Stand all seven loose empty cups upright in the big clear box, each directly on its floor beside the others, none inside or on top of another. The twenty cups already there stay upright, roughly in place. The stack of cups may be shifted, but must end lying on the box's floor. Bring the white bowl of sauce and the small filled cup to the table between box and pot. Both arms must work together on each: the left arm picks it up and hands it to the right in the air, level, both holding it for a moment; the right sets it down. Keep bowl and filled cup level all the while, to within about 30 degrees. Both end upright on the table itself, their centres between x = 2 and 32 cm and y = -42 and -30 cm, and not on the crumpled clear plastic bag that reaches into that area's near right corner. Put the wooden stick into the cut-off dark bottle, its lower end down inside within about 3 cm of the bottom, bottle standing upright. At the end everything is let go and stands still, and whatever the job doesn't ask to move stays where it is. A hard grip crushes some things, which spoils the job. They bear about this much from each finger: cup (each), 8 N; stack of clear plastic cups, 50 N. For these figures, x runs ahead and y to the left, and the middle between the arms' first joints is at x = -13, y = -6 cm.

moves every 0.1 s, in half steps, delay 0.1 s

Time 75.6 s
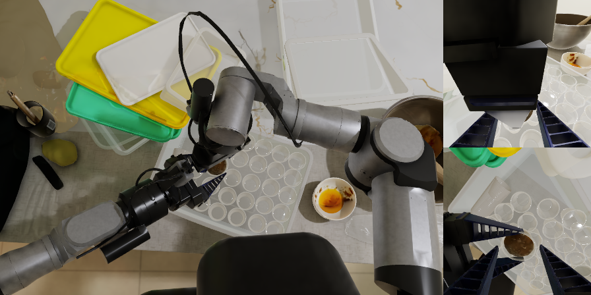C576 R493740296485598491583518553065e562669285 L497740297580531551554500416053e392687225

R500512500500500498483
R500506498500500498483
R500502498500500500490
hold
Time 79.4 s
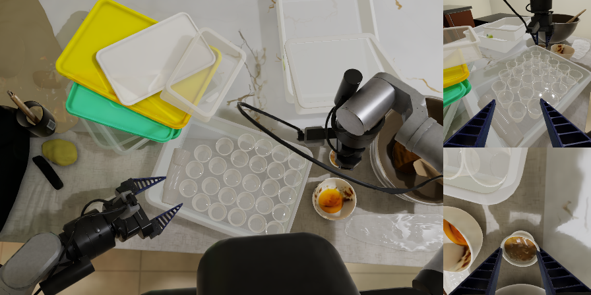C576 R571763304498599483510517598061e605670268 L471734280580531551554500416069e387678193

R498500500500500500509
hold
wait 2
R498476502
R500452504
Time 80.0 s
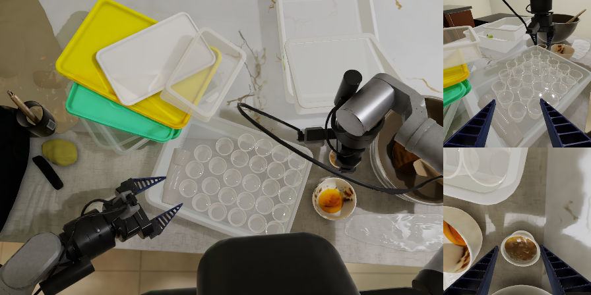C576 R571761304498598482510518598065e606668268 L471734280580531551554500416069e387678193

R499414508
R498388504
R498382506
R498392504
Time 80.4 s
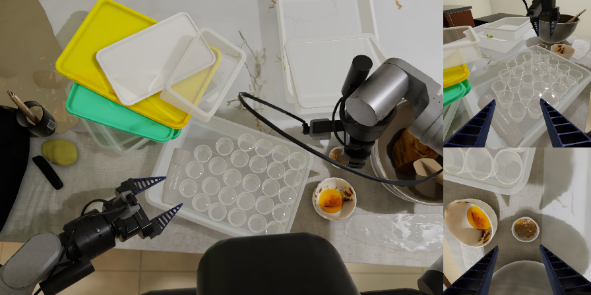C576 R571740304498598482510518598065e608660268 L471734280580531551554500416069e387678193

R498424504
R498452504
R500478500
R500490502
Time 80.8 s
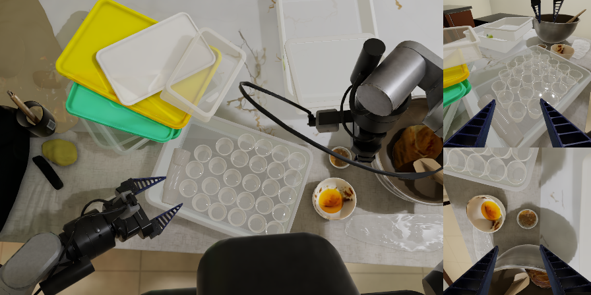C576 R571731304498598483510517598065e609655268 L471734280580531551554500416069e387678193

hold
hold
hold
hold
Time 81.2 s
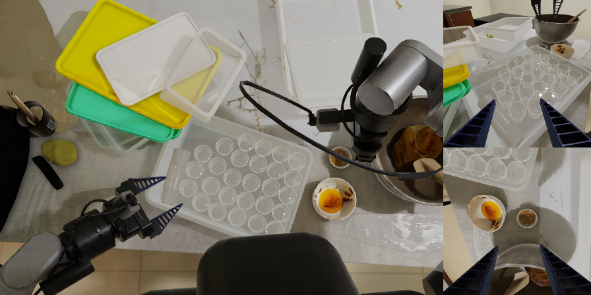C576 R571731304498598483510517598065e609655267 L471734280580531551554500416069e387678193

hold
hold
hold
hold
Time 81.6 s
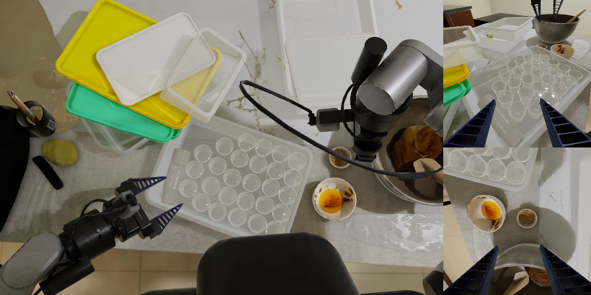C576 R571731304498598483510517598065e609655267 L471734280580531551554500416069e387678193

hold
hold
hold
hold
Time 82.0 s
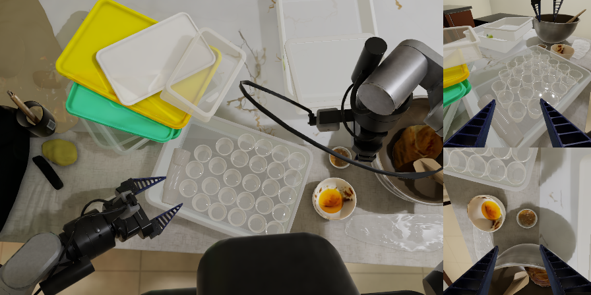C576 R571731304498598483510517598065e609655267 L471734280580531551554500416069e387678193

done
